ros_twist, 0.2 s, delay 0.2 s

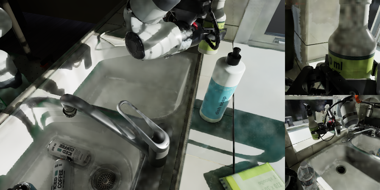R 786 260 204, 55 82 -16, 83 -54 13, 67. Camera 744 -413 515, -21 67 -71, 95 31 1

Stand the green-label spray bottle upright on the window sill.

twist: {linear: {x: 0.038, y: 0.012, z: -0.020}, angular: {x: 0.16, y: 0.02, z: -0.11}}
gripper: {position: 0.027}
